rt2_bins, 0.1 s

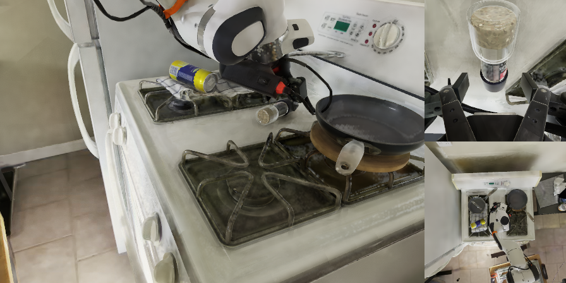R 774 73 38, 49 8 -87, -16 99 0, 76. Camera 231 -373 338, 50 68 -53, 82 -58 3

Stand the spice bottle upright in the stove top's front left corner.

0 129 128 126 128 128 128 40
